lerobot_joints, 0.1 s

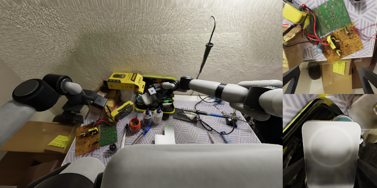R joints -45 28 -60 -74 -12 -14 -46, 541 -1 61, 8 59 -81, 81 44 40, 72. L joints 59 83 93 -147 12 17 -100, 331 299 199, 1 1 -100, -98 19 -1, 90. Torso joints 667. Base. Camera 63 64 592, 69 0 -72, -1 -100 0
{"right_j1.pos": -44.6, "right_j2.pos": 28.4, "right_j3.pos": -60.0, "right_j4.pos": -74.0, "right_j5.pos": -12.0, "right_j6.pos": -13.7, "right_j7.pos": -45.9, "right_grip.pos": 80, "left_j1.pos": 59.2, "left_j2.pos": 83.1, "left_j3.pos": 92.9, "left_j4.pos": -146.9, "left_j5.pos": 11.7, "left_j6.pos": 17.4, "left_j7.pos": -99.5, "left_grip.pos": 100, "t1.pos": 667.3, "forward.pos": 0.0, "left.pos": 0.0, "turn_left.pos": 0.0}

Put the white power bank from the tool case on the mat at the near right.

{"right_j1.pos": -46.6, "right_j2.pos": 32.4, "right_j3.pos": -60.8, "right_j4.pos": -78.6, "right_j5.pos": -9.2, "right_j6.pos": -12.7, "right_j7.pos": -46.3, "right_grip.pos": 35, "left_j1.pos": 59.2, "left_j2.pos": 83.1, "left_j3.pos": 92.9, "left_j4.pos": -146.9, "left_j5.pos": 11.7, "left_j6.pos": 17.4, "left_j7.pos": -99.5, "left_grip.pos": 99, "t1.pos": 667.3, "forward.pos": 0.0, "left.pos": 0.0, "turn_left.pos": 0.0}
